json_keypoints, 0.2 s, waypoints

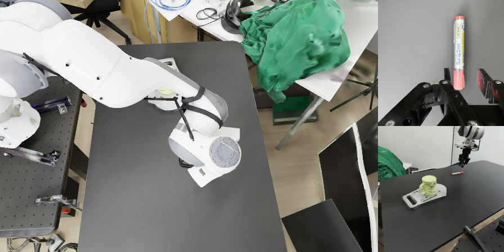R 687 -175 81, 4 25 -97, 99 -16 0, 39. Camera 582 -455 927, 3 46 -89, 100 -6 0
{"arm": {"points": [682.2, -205.3, 196.5, 657.7, -170.1, 80.6, 716.4, -179.8, 80.5]}}

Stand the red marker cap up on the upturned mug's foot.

{"arm": {"points": [686.7, -190.4, 165.1, 662.1, -155.1, 49.2, 721.3, -164.9, 49.2]}}
